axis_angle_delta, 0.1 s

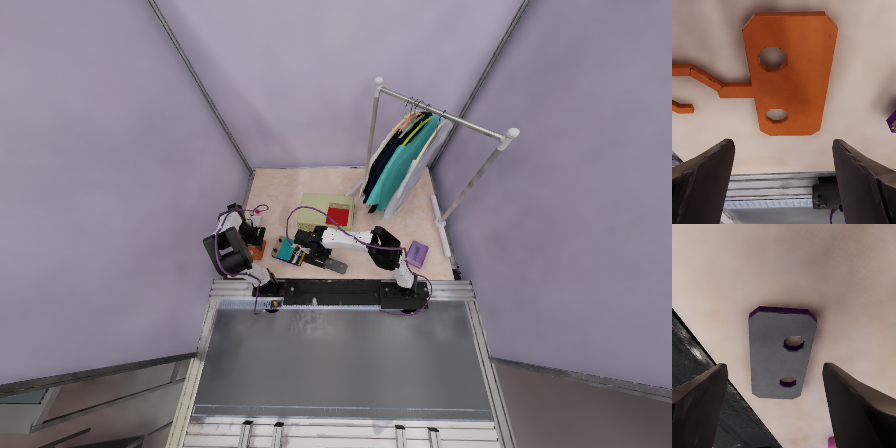R 127 65 58, 2 11 -99, 95 -31 -2, 68. L 193 426 51, -1 -1 -100, -8 -100 1, 69. Camera -164 -15 962, 47 3 -88, 1 -100 -3

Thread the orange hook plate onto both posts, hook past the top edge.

right position: -0.7 -2.4 -0.4; rotation: -0.93 0.21 -0.31 6.7; gripper: 6.9
left gripper: 7.0
